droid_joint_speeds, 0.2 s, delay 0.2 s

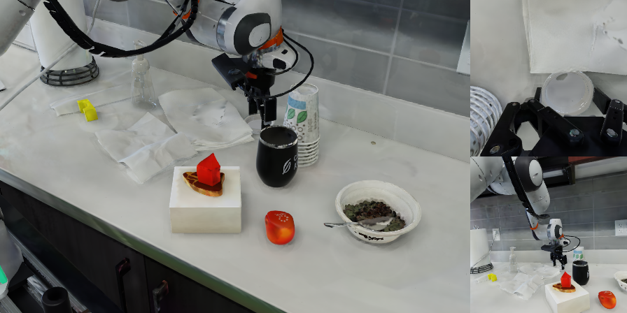R joints -10 46 11 -90 -12 136 31, 702 -3 13, 1 0 -100, 42 91 1, 78. Camera -157 -792 687, 58 59 -55, 72 -70 1

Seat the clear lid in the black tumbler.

[-0.04, -0.27, 0.06, -0.14, 0.02, -0.14, 0.00, 0.55]
